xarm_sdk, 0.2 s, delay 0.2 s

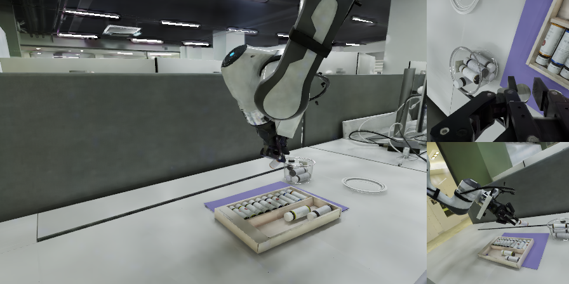R 616 -73 148, 7 -62 -78, -20 76 -62, 21. Camera 150 499 354, 80 -55 -22, -57 -82 -2
arm.set_servo_cartesian([615.6, -72.8, 148.1, -141.6, -4.1, -168.6])
arm.set_gripper_position(210)

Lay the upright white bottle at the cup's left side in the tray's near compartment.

arm.set_servo_cartesian([577.1, -30.9, 137.4, -142.5, 12.5, -195.8])
arm.set_gripper_position(2)
